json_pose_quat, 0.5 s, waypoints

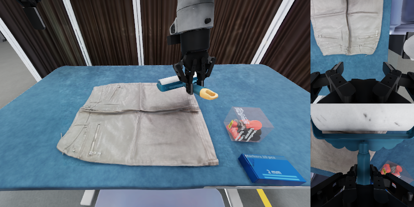R 413 -116 138, -28 -14 -95, 41 -91 2, 27. L 331 253 310, 0 1 -100, -100 -3 0, 85. Camera 84 -10 361, 74 4 -67, 5 -100 -1
{"right": {"position": [0.413, -0.116, 0.138], "rotation": [0.042, 0.965, 0.205, -0.156], "gripper": 0.027}, "left": {"position": [0.331, 0.253, 0.310], "rotation": [0.003, -0.716, 0.698, 0.004], "gripper": 0.085}}

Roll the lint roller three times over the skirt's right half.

{"right": {"position": [0.355, -0.022, 0.124], "rotation": [-0.043, 0.953, -0.162, -0.252], "gripper": 0.000}}
